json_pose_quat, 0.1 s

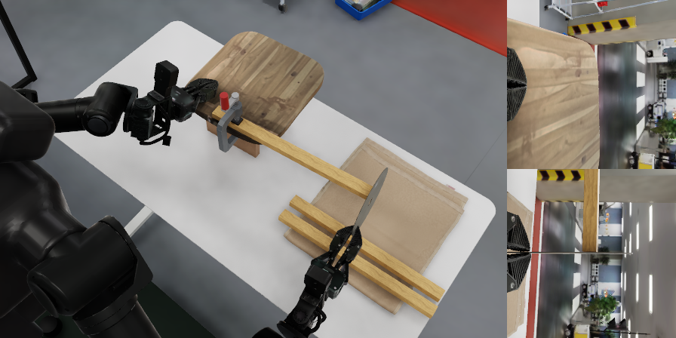R 505 -431 144, 99 11 2, 11 -99 2, 2. L 594 80 210, 94 -1 -33, -1 -100 0, 0. Camera -68 -611 1270, 41 35 -84, 64 -77 -1
{"right": {"position": [0.505, -0.431, 0.144], "rotation": [0.032, -0.698, -0.048, -0.714], "gripper": 0.002}, "left": {"position": [0.594, 0.080, 0.210], "rotation": [0.004, 0.815, -0.002, 0.579], "gripper": 0.000}}

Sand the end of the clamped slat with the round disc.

{"right": {"position": [0.505, -0.428, 0.166], "rotation": [0.034, -0.697, -0.050, -0.714], "gripper": 0.000}, "left": {"position": [0.593, 0.081, 0.207], "rotation": [0.003, 0.818, -0.003, 0.575]}}
